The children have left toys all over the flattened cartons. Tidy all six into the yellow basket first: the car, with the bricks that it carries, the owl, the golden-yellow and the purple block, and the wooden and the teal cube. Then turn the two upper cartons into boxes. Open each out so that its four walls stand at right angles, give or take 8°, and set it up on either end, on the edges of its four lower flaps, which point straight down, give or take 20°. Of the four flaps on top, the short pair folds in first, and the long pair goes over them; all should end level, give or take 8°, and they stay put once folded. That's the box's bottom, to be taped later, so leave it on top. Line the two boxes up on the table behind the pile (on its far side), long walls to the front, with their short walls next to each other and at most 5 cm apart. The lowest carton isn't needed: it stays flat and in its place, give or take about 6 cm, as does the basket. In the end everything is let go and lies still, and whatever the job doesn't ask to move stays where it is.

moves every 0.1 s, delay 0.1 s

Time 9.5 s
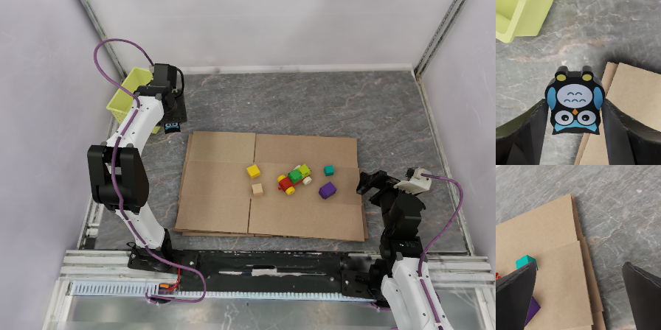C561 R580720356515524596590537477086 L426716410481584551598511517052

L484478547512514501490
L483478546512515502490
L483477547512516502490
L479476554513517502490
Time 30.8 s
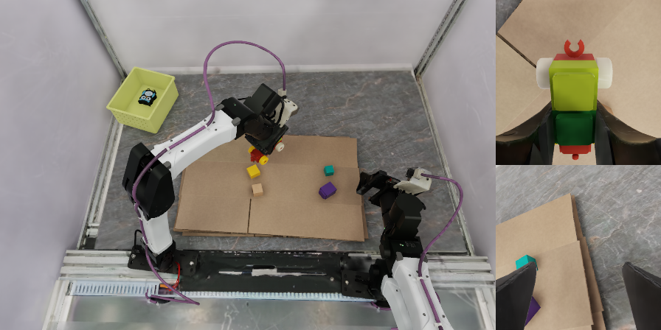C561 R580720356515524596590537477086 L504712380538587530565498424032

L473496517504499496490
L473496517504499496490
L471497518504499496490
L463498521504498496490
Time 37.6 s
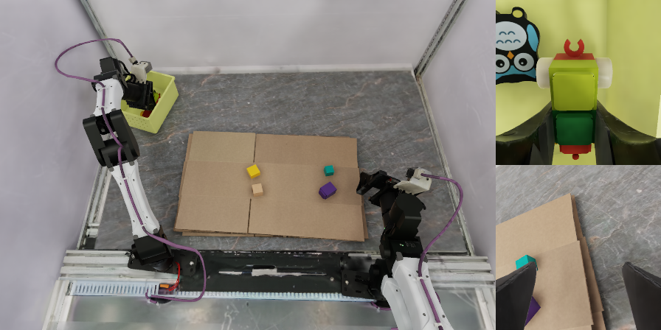C561 R580720356515524596590537477086 L402739443536579549591481463032

hold
hold
L500499500500500500514
L500499500500500500513
L500499500500500500512
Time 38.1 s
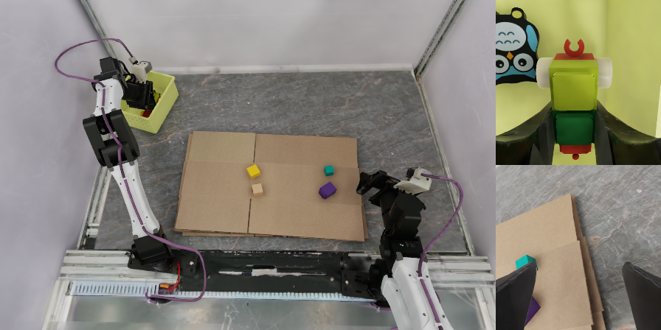C561 R580720356515524596590537477086 L402739443536579549591481463032

hold
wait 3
L495475497503500501500
L491450494506501501500
L490426490508501501500
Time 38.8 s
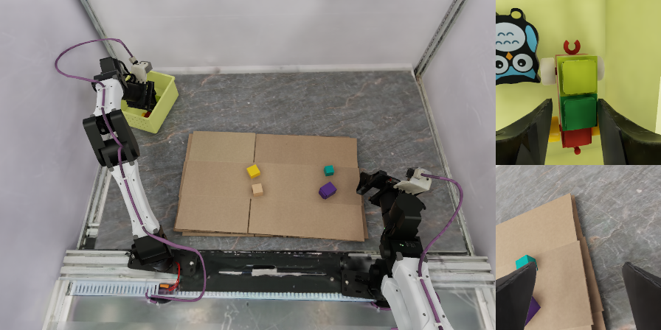C561 R580720356515524596590537477086 L402739443537579549591481463043

L489428492509500501500
L488411491511500502500
L491431491509500501500
L502436485505497501500
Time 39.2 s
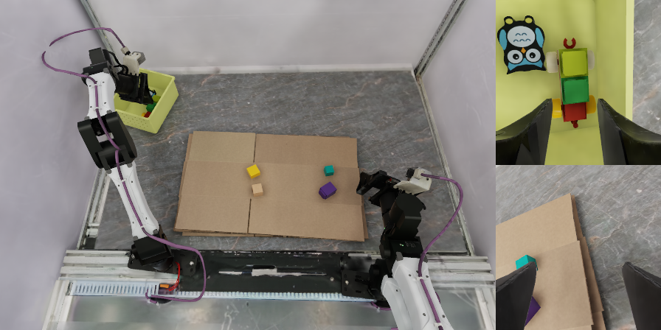C561 R580720356515524596590537477086 L400724442537576553590484460043

L513442477501495501500
L525452471500492502500
L534462467500489503500
L535475469500488504500
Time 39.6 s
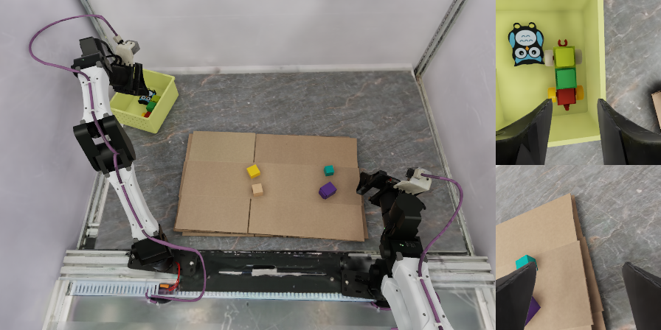C561 R580720356515524596590537477086 L403712437536575555591485462043

L533481478502487505500
L527487483503485505500
L524493480501483505500
L513491486502485504500
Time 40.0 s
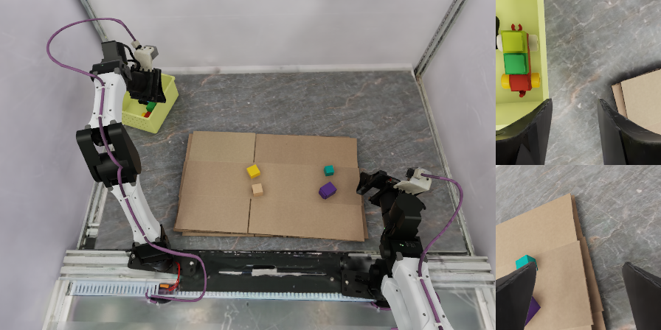C561 R580720356515524596590537477086 L417709428533578554593485465043

L515488487503485504505
L517488486503485504505
L524493478502484504500
L518490484502486504500
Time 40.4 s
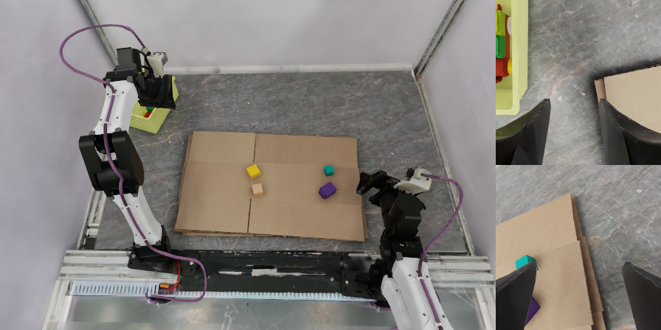C561 R580720356515524596590537477086 L424711422526580554596486474047

L520490484503486503500
L519491485503485503500
L521496478501483503500
L516494483502485503500
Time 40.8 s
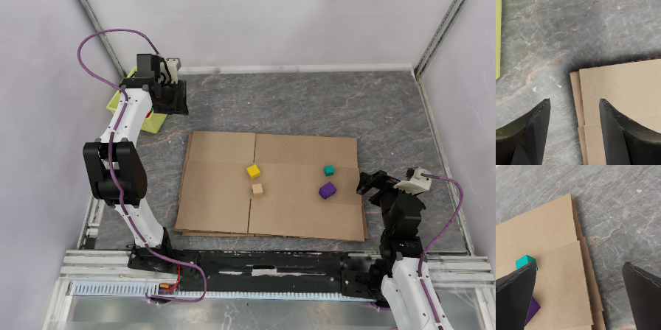C561 R580720356515524596590537477086 L436712414520582553598488482047

L517493482502485503500
L516495479500484504500
L516499473498483505500
L513499476498485504500
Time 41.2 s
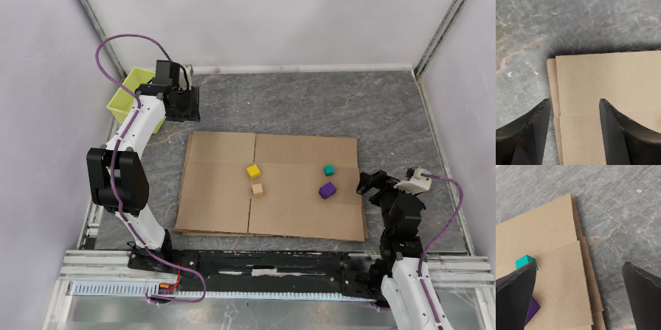C561 R580720356515524596590537477086 L445712408515584553599490489047

L516500473498485504500
L517501471498484504500
L519501469498482505500
L511499475499484505500
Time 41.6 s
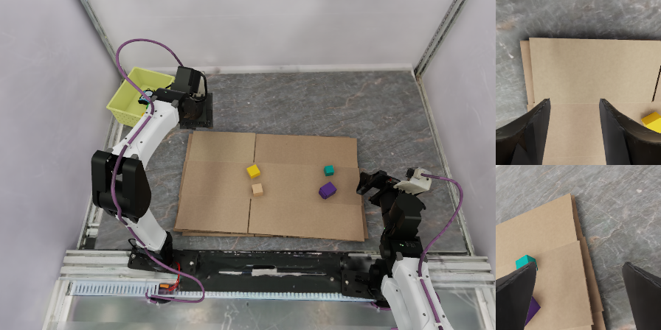C561 R580720356515524596590537477086 L455713401510586550599491495047

L514499478499484505506
L514500480499482505506
L519500479499481506500
L514499485500484505500
